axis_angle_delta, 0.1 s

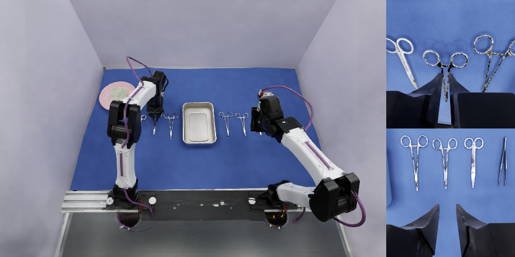R 295 -235 150, 66 2 -75, 2 -100 0, 28. L 399 227 43, 14 10 -98, 1 -99 -10, 12. Camera -176 54 952, 49 -2 -87, 0 -100 2

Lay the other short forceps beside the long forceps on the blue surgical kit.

right position: 0.0 0.0 0.0; gripper: 2.8
left position: 0.2 0.0 -1.3; rotation: 0.20 -0.77 0.60 0.4; gripper: 0.0
